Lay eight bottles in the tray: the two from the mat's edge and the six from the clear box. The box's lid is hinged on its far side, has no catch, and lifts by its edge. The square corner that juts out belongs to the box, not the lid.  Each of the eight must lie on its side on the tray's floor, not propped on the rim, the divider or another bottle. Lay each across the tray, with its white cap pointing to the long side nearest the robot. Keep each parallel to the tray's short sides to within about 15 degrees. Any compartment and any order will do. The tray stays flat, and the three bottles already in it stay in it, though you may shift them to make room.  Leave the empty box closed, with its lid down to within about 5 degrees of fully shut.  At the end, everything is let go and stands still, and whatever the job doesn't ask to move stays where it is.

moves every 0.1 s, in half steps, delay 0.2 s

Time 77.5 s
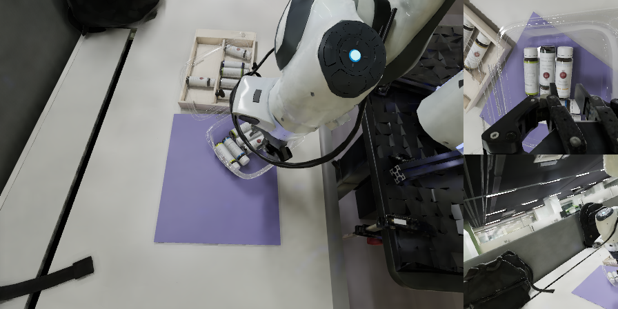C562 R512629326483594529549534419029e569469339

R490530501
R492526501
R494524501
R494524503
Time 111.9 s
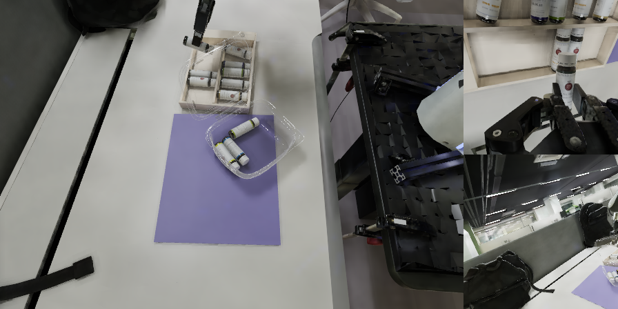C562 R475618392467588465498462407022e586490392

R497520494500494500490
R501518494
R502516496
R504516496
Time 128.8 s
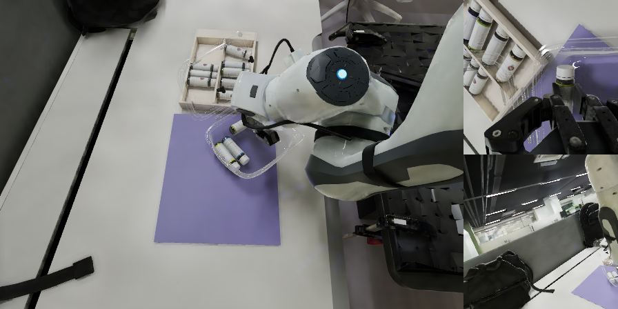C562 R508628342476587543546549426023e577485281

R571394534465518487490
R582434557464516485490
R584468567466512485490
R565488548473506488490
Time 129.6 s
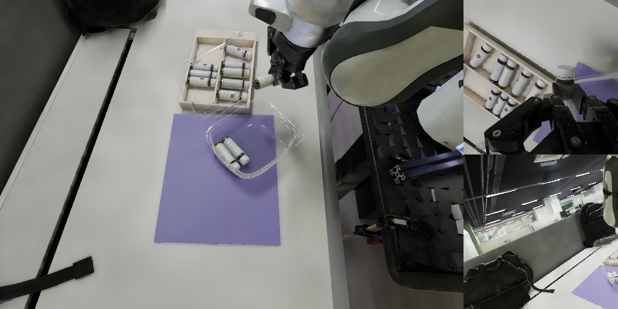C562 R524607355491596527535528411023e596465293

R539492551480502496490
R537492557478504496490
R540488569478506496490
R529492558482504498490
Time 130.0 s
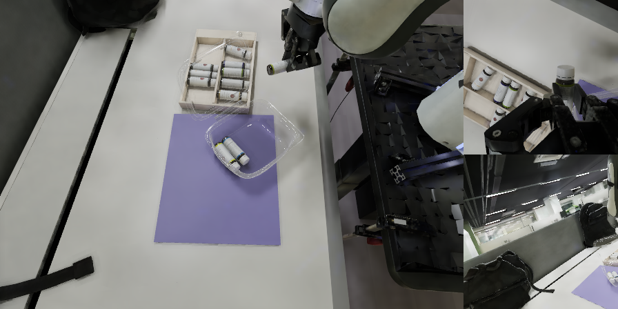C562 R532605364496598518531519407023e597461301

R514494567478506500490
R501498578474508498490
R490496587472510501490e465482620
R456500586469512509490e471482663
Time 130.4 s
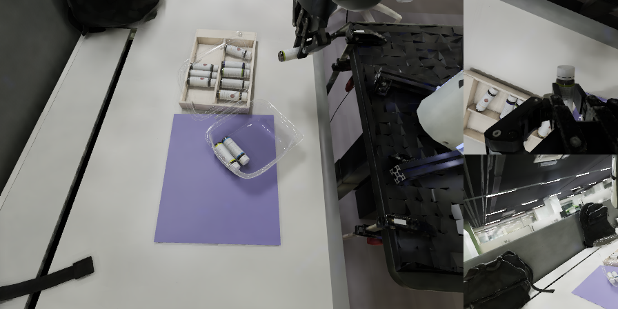C562 R538604372501600509526509404023e596459309

R425504577469512515490
R400506568468512521490e437512618
R406500549476508520490e449514581
R394500548478508520490e428530545
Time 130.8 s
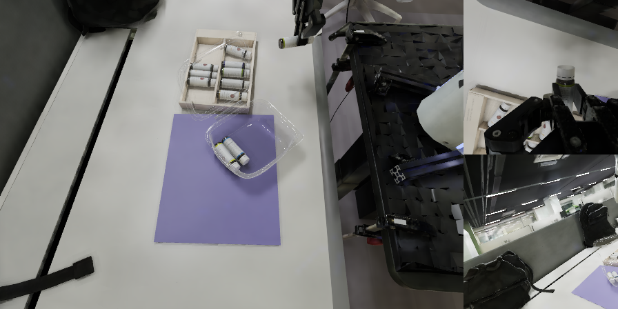C562 R535606383501600495517495402023e588458324

R388506545480508520490
R386512545481508516490
R411518538489504511490
R411524540491504509490
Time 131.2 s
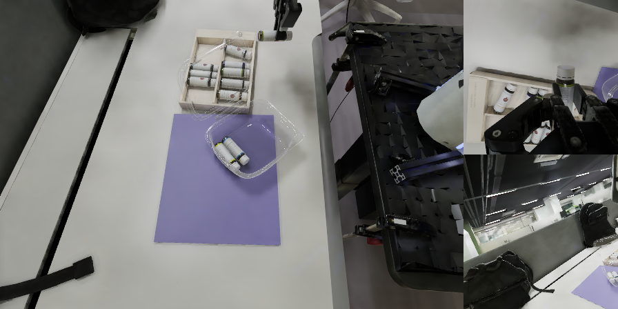C562 R521606387491598483511484402023e580462330

R407528541491504511490
R397528542489506513490
R414524542493504511490
R412524542491504513490
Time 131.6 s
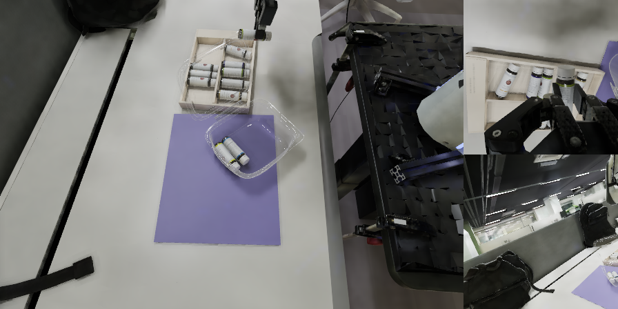C562 R511608389488597478508478403023e571467331

R406524543491504513490
R396526544488506517490
R411522540491504515490
R411526540489504515490
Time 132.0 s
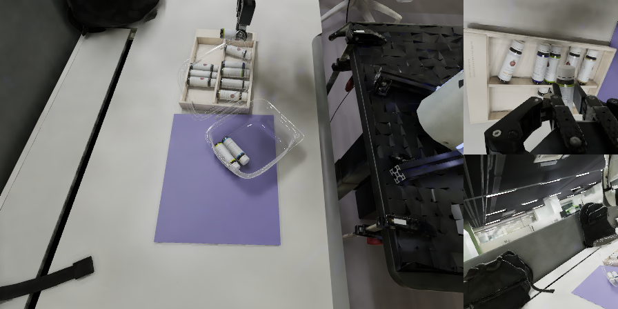C562 R500611392483595473505473404023e562474333

R413528536489504515490
R413526534490504517490
R421526533492504517490e466546549
R440520530495502514490
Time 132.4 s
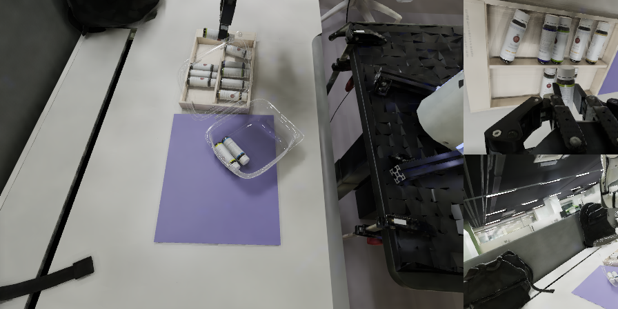C562 R489614395478592468503468405023e556480337

R454522522495502513490
R463522515495504513490
R467522509495504513490
R471522509495502513490
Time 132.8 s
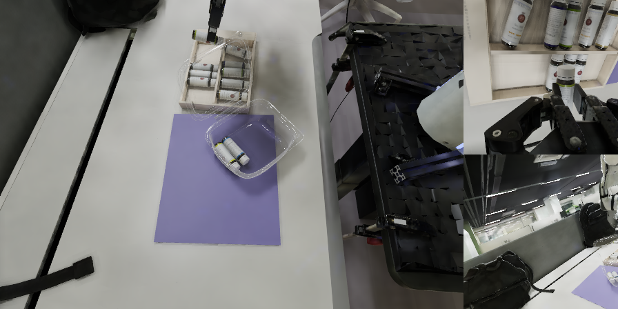C562 R484617396475591465502465406023e553485340

R473520509497502512490
R475518510497502514490
R475518512497502514490
R477518512497500514490
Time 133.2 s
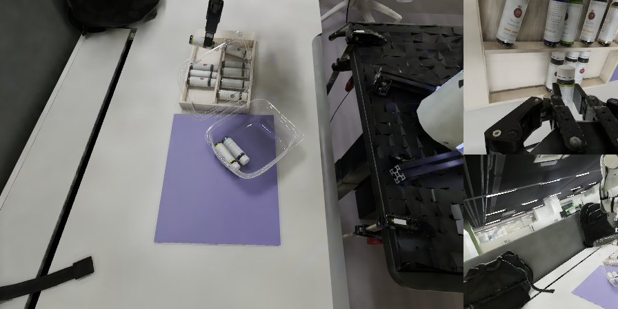C562 R482621395474589464501463407023e551487341

R479512516499500512490
R481506516499500510490
R481502516501500510490
R481498516501500510490
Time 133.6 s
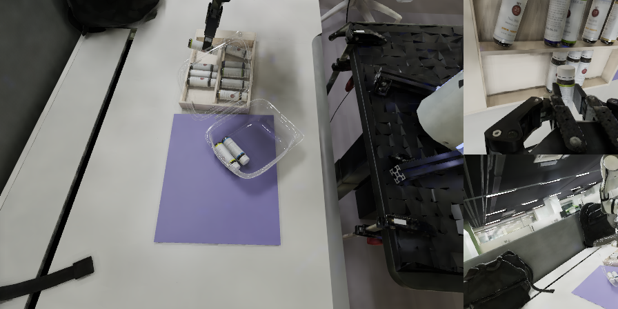C562 R481623394472589463501462408023e550489342

R483498516501500510490
R485500515501500510490
R489500515501500508490
R493502513501500506490
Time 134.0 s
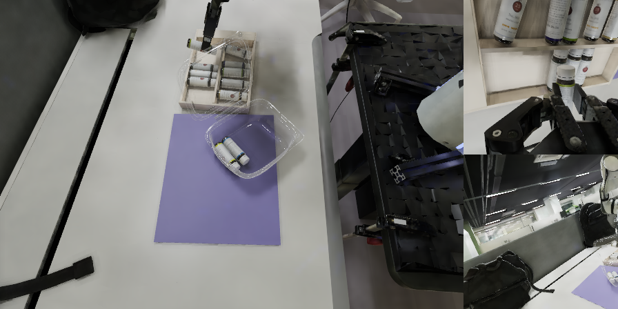C562 R480623395470588463502461408023e550489343

R495502507
hold
hold
hold
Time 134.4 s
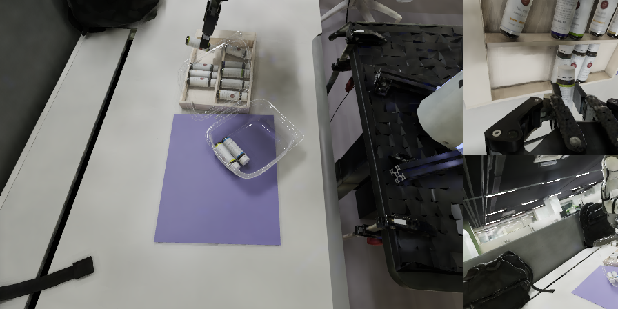C562 R479623396468587462503461408023e550489345

hold
hold
hold
hold
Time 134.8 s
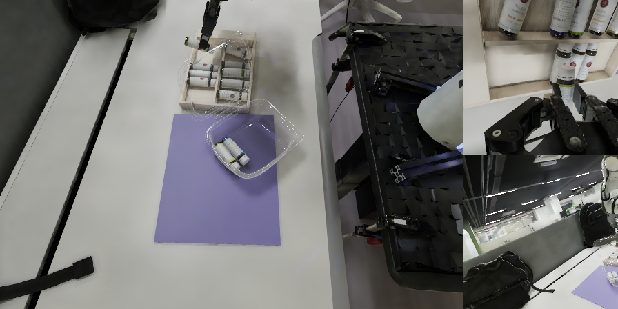C562 R479623396468587462503461408022e550490345

R504518502
R504534502
R504546502
R502554502
R502544504
R500532504
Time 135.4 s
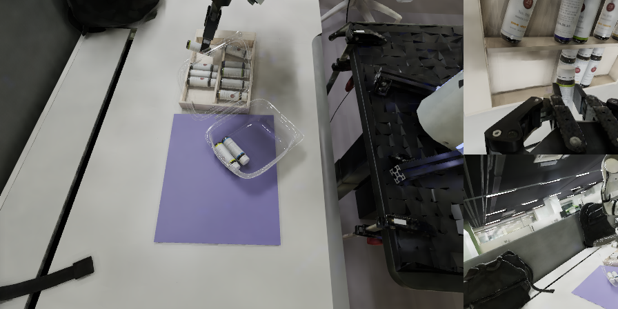C562 R480628396468587463502462408022e549492345

R507516505
R511504505
R512498503500500498490
R516496503497500494490
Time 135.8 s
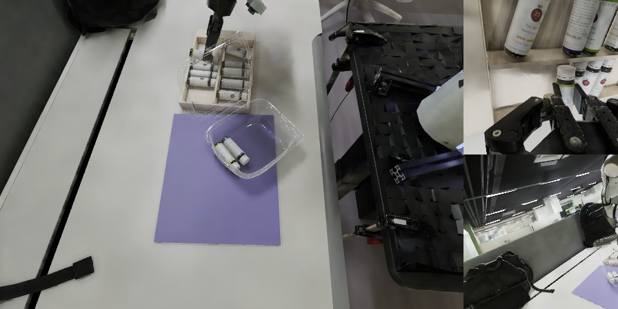C562 R481632396469588463503462407022e547495345

R516498499497500484490
R516500499496500474490
R512504499495500464490
R506508499494500458490
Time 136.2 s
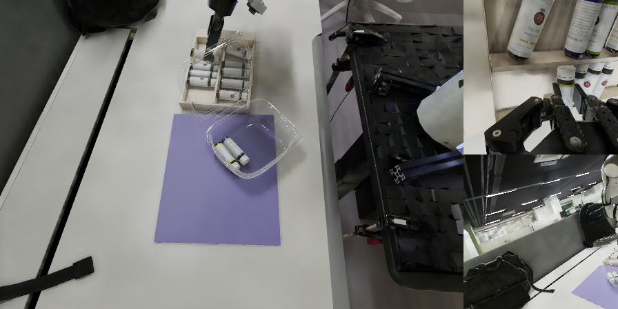C562 R482633396472589463501462407022e547496345

R504514500494500460490
R504518502495500462490
R506522503497500466490
R505526506497500470490
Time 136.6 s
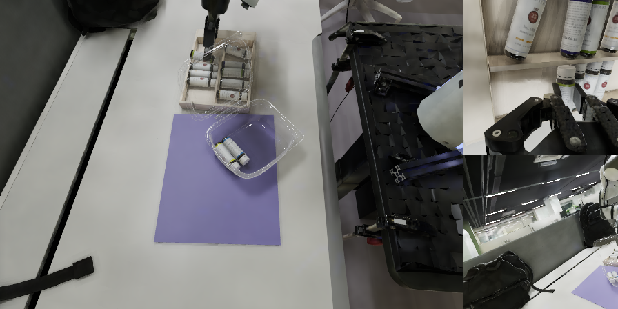C562 R481633396485591461496460408023e545499345

R505522508500502478490
R505518510500502482490
R505518510503502486490
R507518509503502488490
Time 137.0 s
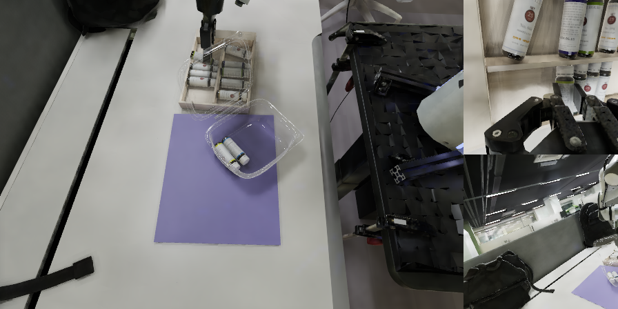C562 R481634395492591459494459409023e544502345

R507518509503504488490
R507518509503504488490
R507518509503504488490
R507518509503502488490
R509498505503502488490
R508480501503502488490
R504462502503498492490
R500444502503494494490
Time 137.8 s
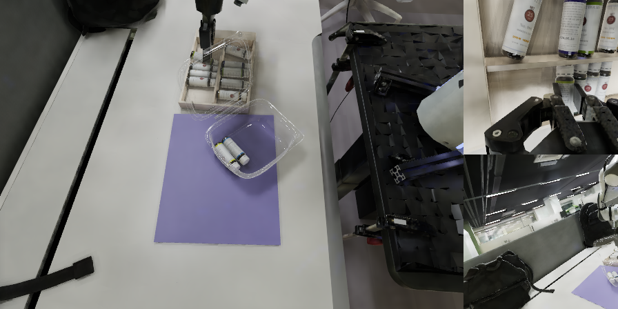C562 R481634395493591459494459409022e543502345

R496430504504486498490
R497422506504480502490
R504436502500484500490
R514452499498488498490
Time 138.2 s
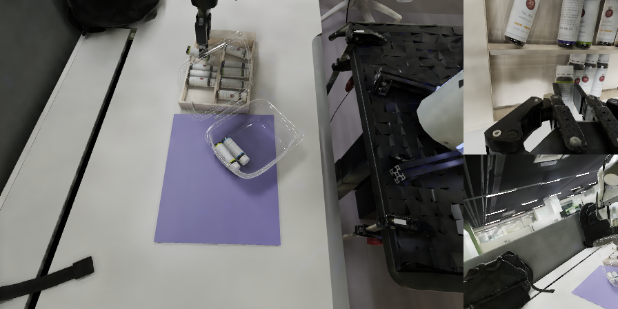C562 R477628397493593463499463407022e544501343

R522470496497492494490
R526480494497494494490
R526484494495494492490
R525484492495496492490
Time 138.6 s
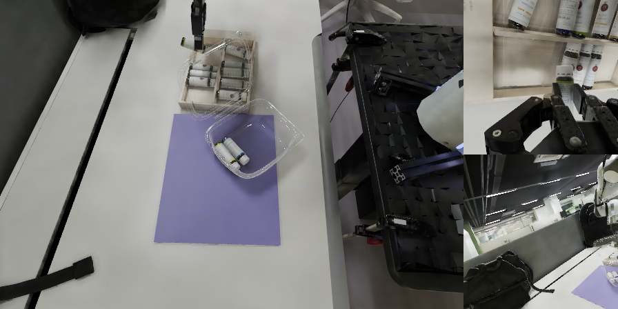C562 R476624397493593463503463407022e545498343

R520484494497496494490
R512486497
R508490495
R506494495
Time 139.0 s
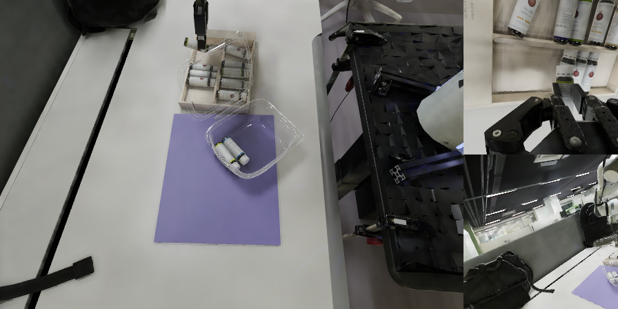C562 R478623397496593462504462407022e545498343

R504500496
R502502498
hold
hold
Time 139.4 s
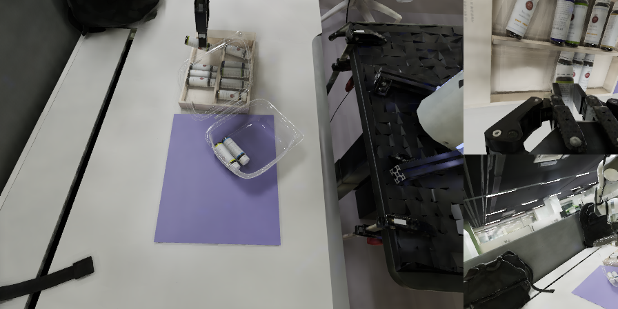C562 R479622397496592462504462408022e546497343

hold
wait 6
R496522502
R494542503
R494556503
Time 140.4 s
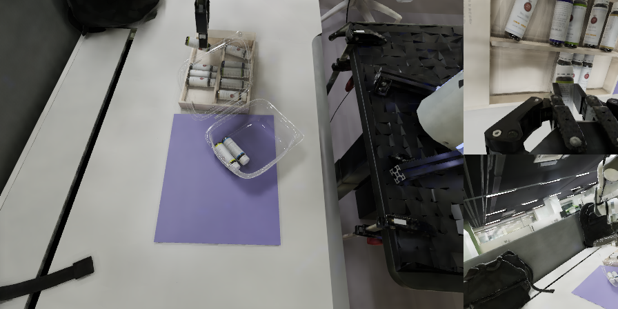C562 R479622396496592462504462408022e545497343

R494568503
R492562505
R489550507
R491534509499502506490
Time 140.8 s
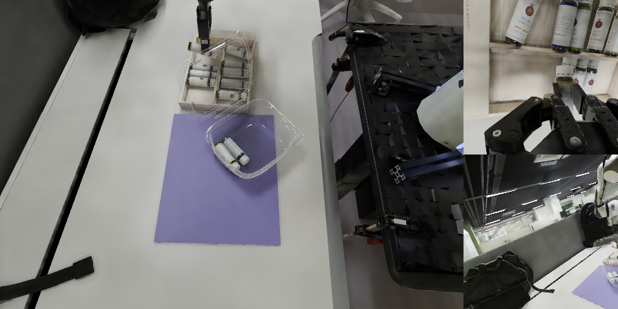C562 R481628396499593462503463407022e544499343

R495524509497502508490
R499518506496502504490
R504516504496502500490
R502518502495500490490
